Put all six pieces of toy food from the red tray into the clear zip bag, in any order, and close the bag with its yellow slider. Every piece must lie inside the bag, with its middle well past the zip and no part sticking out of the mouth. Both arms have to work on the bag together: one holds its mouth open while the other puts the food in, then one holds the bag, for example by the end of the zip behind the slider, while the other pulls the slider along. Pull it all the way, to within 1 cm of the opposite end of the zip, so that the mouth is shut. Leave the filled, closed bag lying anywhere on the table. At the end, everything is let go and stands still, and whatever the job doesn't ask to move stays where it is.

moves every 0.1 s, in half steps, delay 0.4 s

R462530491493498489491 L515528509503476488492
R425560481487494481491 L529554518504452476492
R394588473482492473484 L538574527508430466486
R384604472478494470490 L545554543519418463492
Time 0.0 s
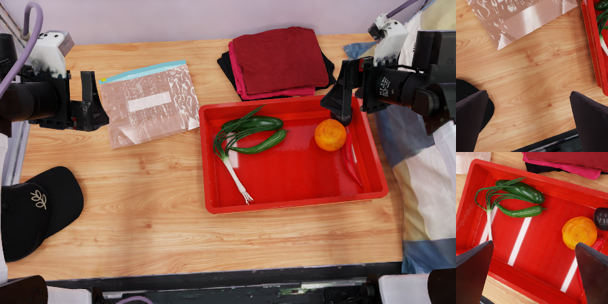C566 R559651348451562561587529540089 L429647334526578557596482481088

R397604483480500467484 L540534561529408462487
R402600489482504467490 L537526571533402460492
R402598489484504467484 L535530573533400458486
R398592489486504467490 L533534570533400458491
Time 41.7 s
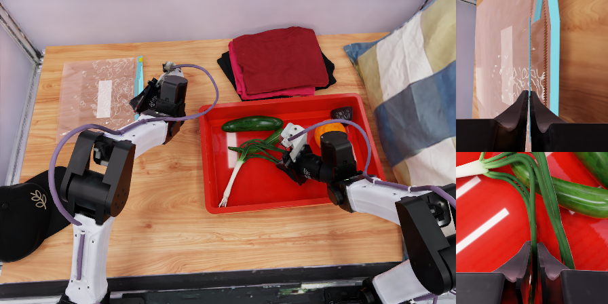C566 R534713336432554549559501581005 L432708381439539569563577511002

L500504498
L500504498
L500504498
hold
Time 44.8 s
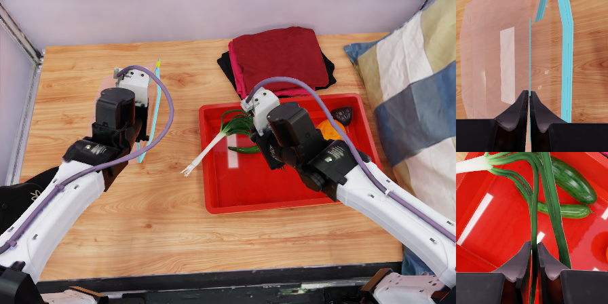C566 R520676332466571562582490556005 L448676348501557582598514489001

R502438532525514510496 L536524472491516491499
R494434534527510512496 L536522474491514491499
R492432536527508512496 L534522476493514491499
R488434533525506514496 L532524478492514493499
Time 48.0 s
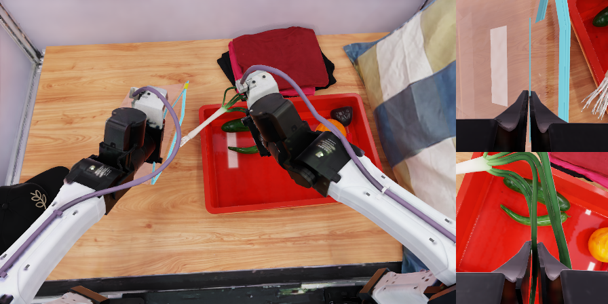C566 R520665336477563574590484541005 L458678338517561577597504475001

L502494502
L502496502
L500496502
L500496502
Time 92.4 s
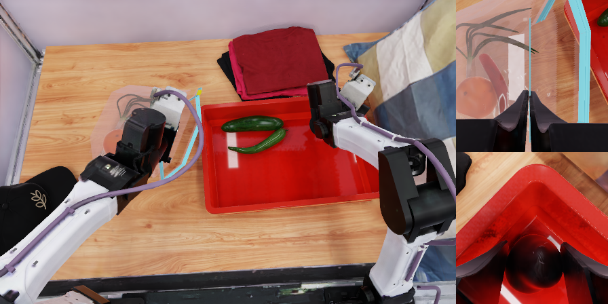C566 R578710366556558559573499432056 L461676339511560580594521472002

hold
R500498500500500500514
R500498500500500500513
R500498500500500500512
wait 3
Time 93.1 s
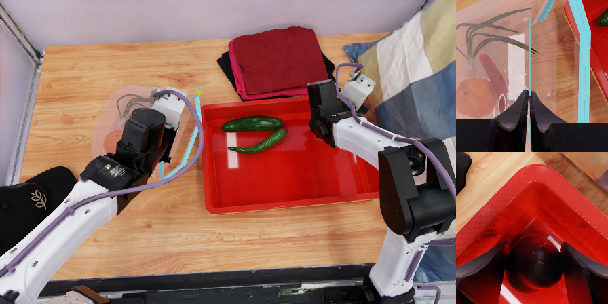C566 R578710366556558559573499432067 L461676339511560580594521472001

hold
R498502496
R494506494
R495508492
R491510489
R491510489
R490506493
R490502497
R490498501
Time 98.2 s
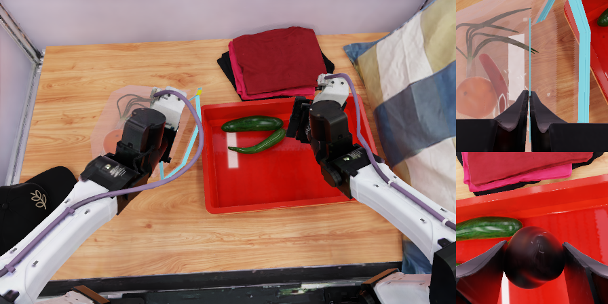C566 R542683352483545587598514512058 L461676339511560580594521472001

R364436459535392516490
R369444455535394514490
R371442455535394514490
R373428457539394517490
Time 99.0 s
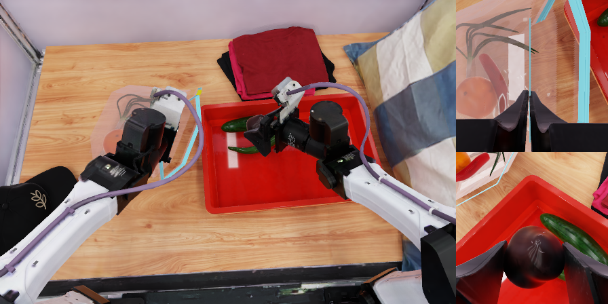C566 R510676345417526549553514583058 L461676339511560580594521472001

R385482486519454511490
R406498496515470509490
R428508503514480507490
R449514507514486507490
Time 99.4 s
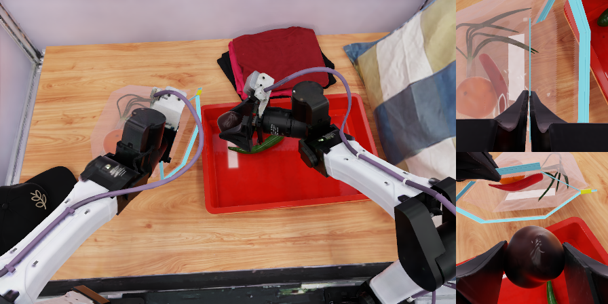C566 R494672344404518521523508597058 L461676339511560580594521472001

R459516511514490507490
R459516513513492509490
R457514513513492509490
R451508515513492509490
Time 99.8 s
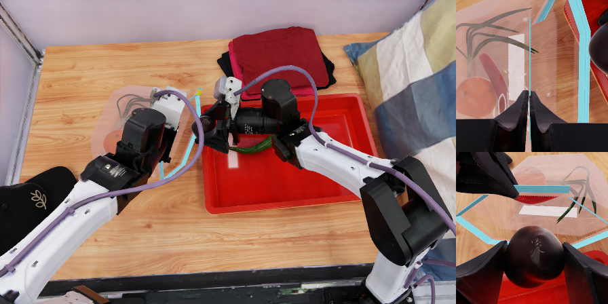C566 R482678343402517513514508599058 L461676339511560580594521472001

R449504517513492509490
R443496518513492509490
R441496518511492509490
R455490513509492509490
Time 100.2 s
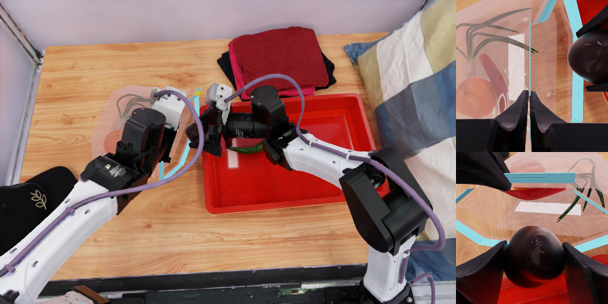C566 R478686345402518513514507599058 L461676339511560580594521472002

R470484506507492509490
R484480503508492507490
R488478503508492507490
R488478503508492507490
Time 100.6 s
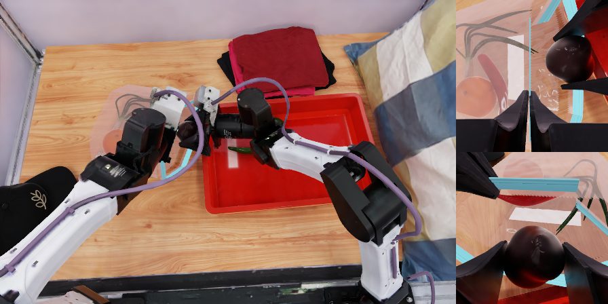C566 R471689347402516512513505599058 L461676339511560580594521472001

R488480503506492506490
R490482501506494506490
R494490498504494504490
R498496494502494502490
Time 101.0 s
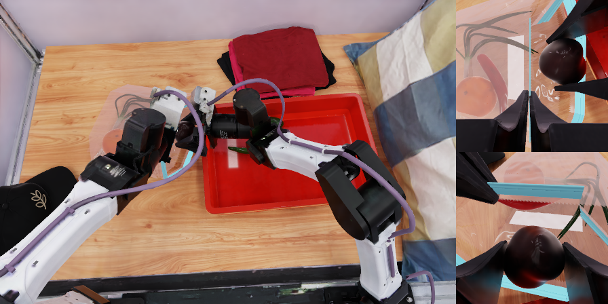C566 R470689347402516512513504599058 L461676339511560580594521472001

R498500494
hold
hold
hold
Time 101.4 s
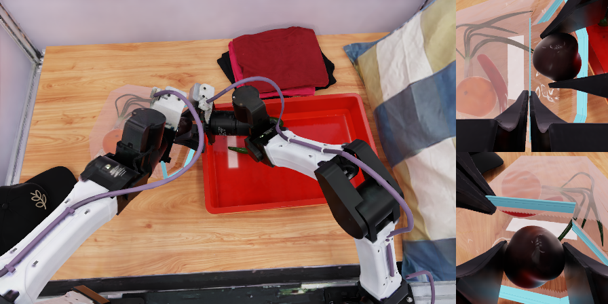C566 R469686348402513511512502599058 L461676339511560580594521472001

R502500502500500500516
R502500502500500500516
R502500502500500500515
hold
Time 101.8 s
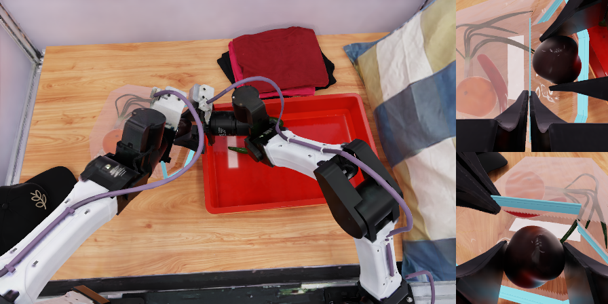C566 R469686347401513509510502600058 L461676339511560580594521472001

R502502504
hold
hold
hold
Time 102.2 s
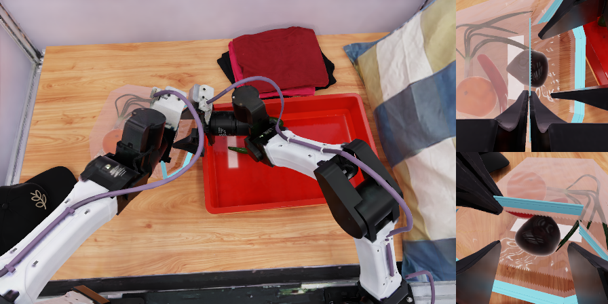C566 R469686347401513509509502600072 L461676339511559580594521472001

hold
hold
hold
R532488498
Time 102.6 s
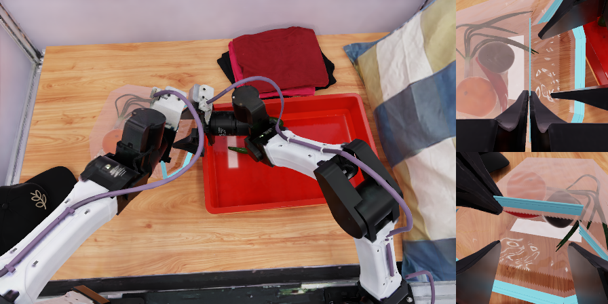C566 R469686347401513509509502600072 L461676339511559580594521472001

R567476494
R597466490
R617454488
R611452485505496490500
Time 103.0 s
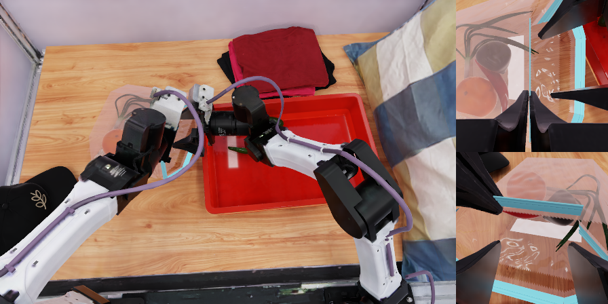C566 R469686347401513508509502600072 L461676339511559580594521472001

R598462474505488478500
R588494470505478452491
R584522468503470430491
R586534472504466416487
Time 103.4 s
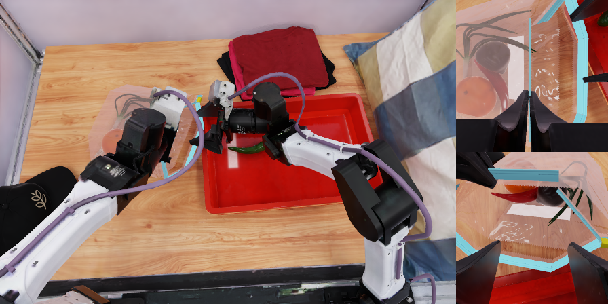C566 R484683350402513513513502599072 L461676339511559580594521472001

R597552462502464404493
R613578459497464390488
R625602458494466379492
R637608453493464371488
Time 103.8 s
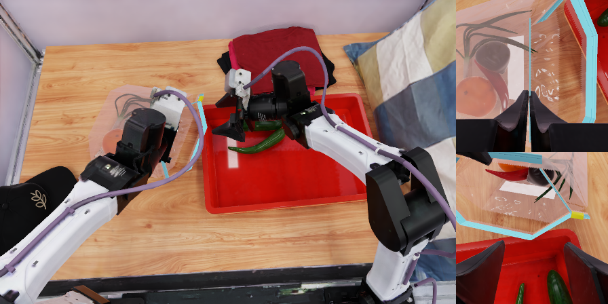C566 R493677352405531508506492599062 L461676339511560580594521472001

R646600448493464369493
R644584444492462373489
R636570439490464381493
R608548443488474413495
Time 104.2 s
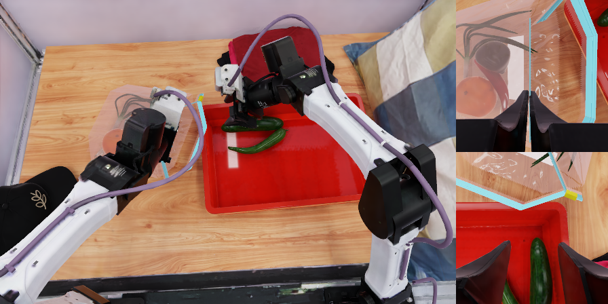C566 R502682357424565505493484599049 L461676339511560580594521472001

R581526451488482441500
R557510458488490465500
R536500466489494479500
R522498469491496487500
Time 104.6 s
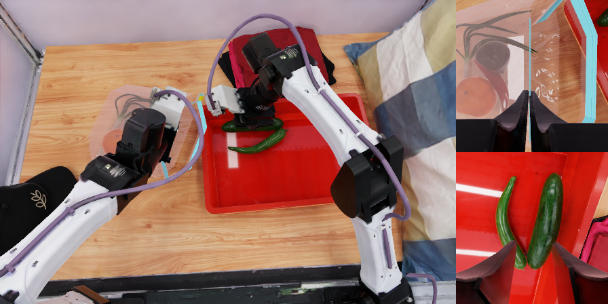C566 R517693355469595498471492595038 L461676339511560580594521472001

R516498471491496491500
R512498473490496493500
R507498478492498495500
R503498484494498498500
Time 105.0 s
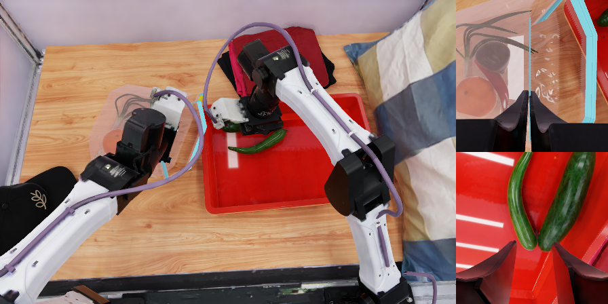C566 R521693353478597497469495595038 L461676339511560580594521472001

R501498492
hold
hold
hold
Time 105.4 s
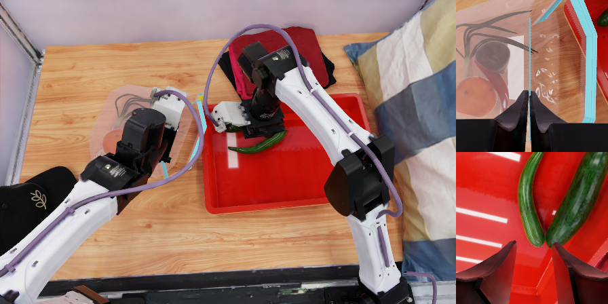C566 R522693350481598493467500595038 L461676339511560580594521472001

R498498502
R498498502
R498498502
hold
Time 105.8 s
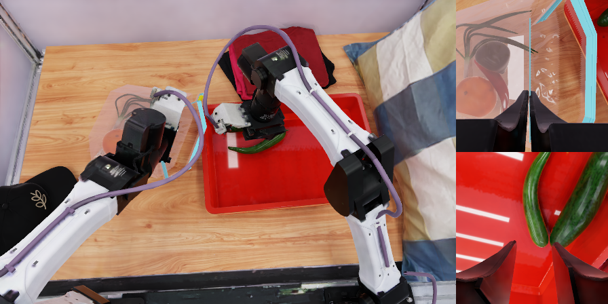C566 R523694350481598492467501594038 L461676339511560580594521472001

R498498502
R498498502
hold
R500528496
R501554492
R501558490
R494552500
R487536509510500507500
R487532507510500507500
R487528507508500507500
R487520507508502505500
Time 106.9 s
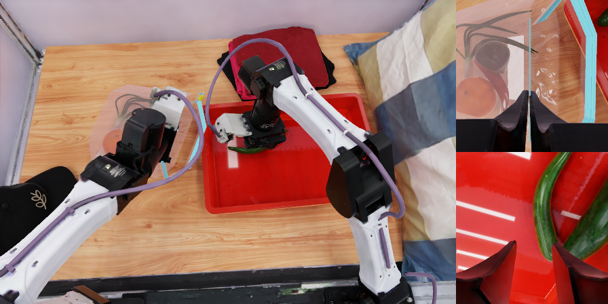C566 R524703347484598488467506594038 L461676339511560580594521472001

R489514507506502504500
R492514503504502504500
R494512500
R496514498
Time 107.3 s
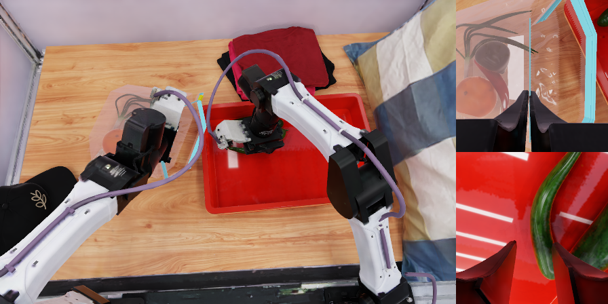C566 R524710348482598491467503594038 L461676339511560580594521472001

R496516496
R496518496
R496516496
R496510496
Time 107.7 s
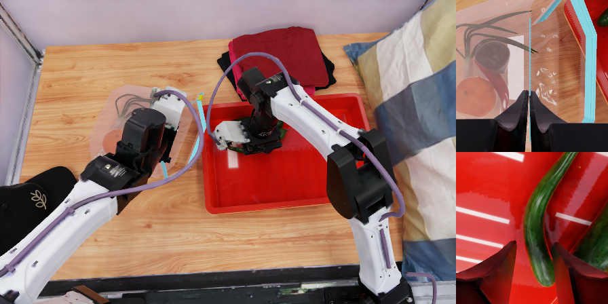C566 R523711348482598492467502594038 L461676339511560580594521472001

R496506496
R498506494
R499506492
R499506492
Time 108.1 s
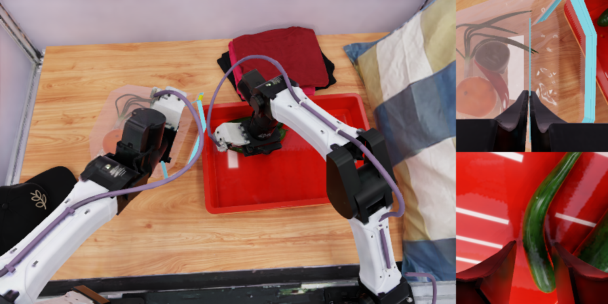C566 R523713349481598493467500594038 L461676339511560580594521472001

R499504492
R498500496
hold
hold
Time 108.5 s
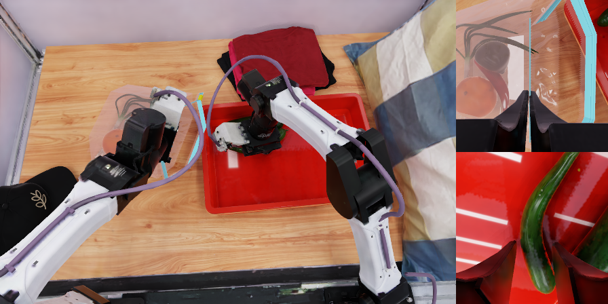C566 R523714348481598492467501594038 L461676339511560580594521472001

R500498500502500500495
R500498500502500500495
R500498500502500500490
R500494502502500500490
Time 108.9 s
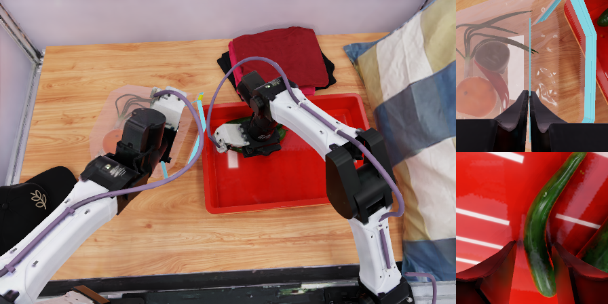C566 R523714348481598492467501594038 L461676339511560580594521472001

R500492504502500500490
R500494502502500500490
R500494502502500500490
R500494502500500500490
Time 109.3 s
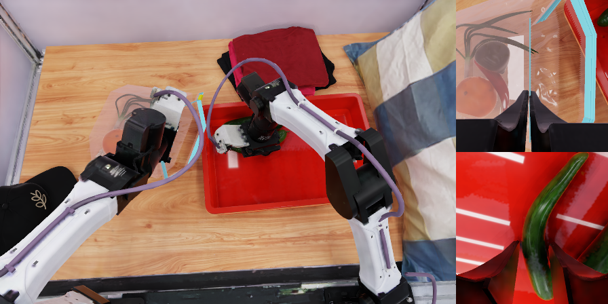C566 R523715348481598492467502594027 L461676339511560580594521472001

R500498502500500500495
R500500500500500498495
R500500502500500500495
R500500502500500500505
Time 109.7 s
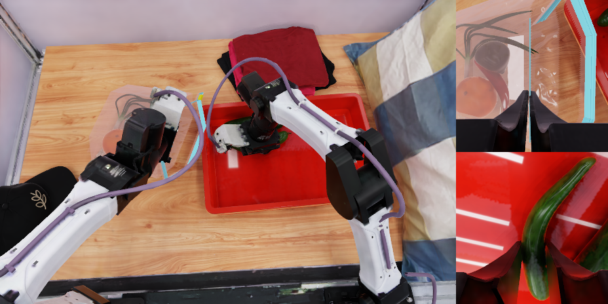C566 R523714348480598492467501595024 L461676339511560580594521472001

hold
hold
hold
hold
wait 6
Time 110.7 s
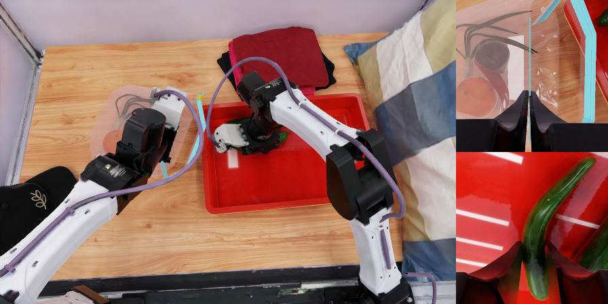C566 R522713348480598493467500594024 L461676339511560580594521472001

hold
R498464498
R494426498
R490396493
R491388483
R492406467486512499500
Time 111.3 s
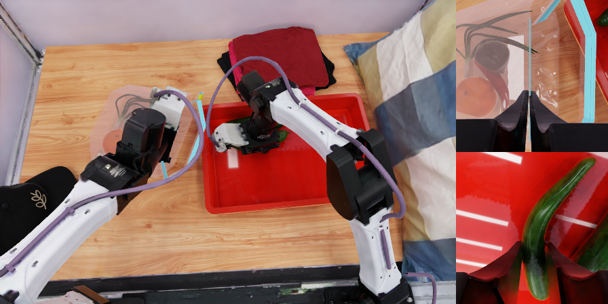C566 R522713348480598493467500594024 L461676339511560580594521472001

R491424457476524502500
R487444455461544511500
R483470451449558517500
R483492449441568520500
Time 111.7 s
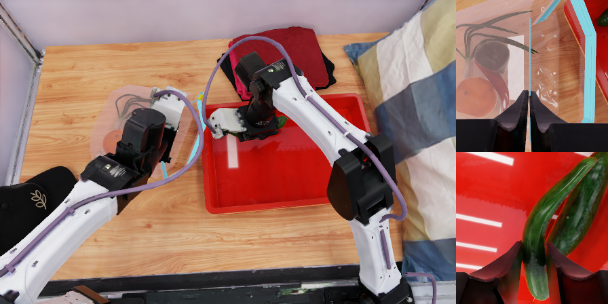C566 R519695352477597498468494595024 L461676339511560580594521472001

R483498451436574522500
R479490454438576524500
R468484462442576528500
R460482465444576530500
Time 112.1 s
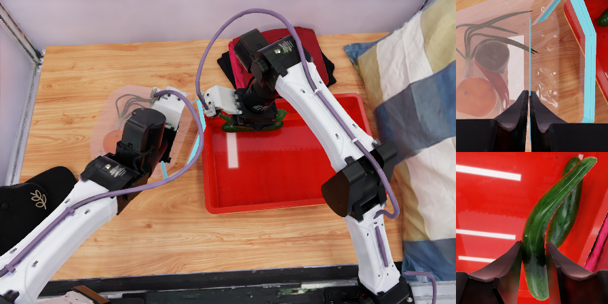C566 R515683348465593492493505600024 L461676339511560580594521472001

R458478469446578532500
R455460477454578535500
R451442487461580538500
R448434495465578540500
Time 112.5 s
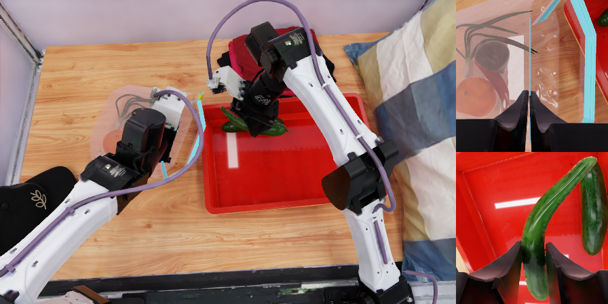C566 R514683344453587485522528593024 L461676339511560580594521472001

R446438498465578540500
R446446502463578540500
R448450505463578540500
R449448507463578540500
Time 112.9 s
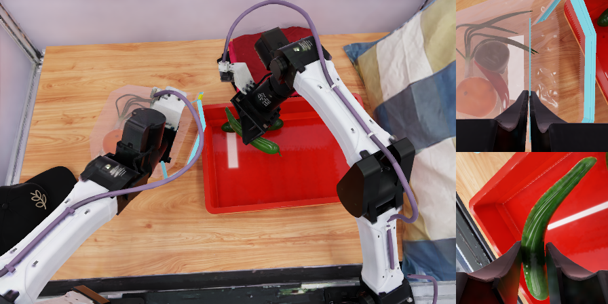C566 R510678338437577489552553567024 L461676339511560580594521472001

R449444511465578542500
R447442512467578542500
R447444514467578540500
R441456516472572536500
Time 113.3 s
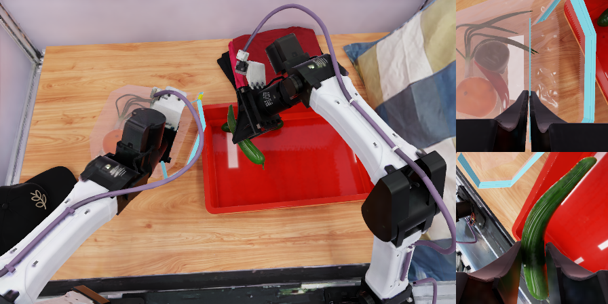C566 R505674334426567502564570532024 L461676339511560580594521472001

R438466522474568532500
R430492533484550523500
R425514541493534516500
R429528545501520510500
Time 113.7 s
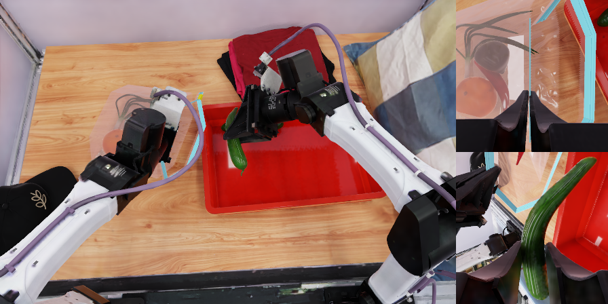C566 R500669332420558517559581500024 L461676339511560580594521472001

R433548544502514506500
R441548544504510504500
R443534540508508505500
R443522540512506505500
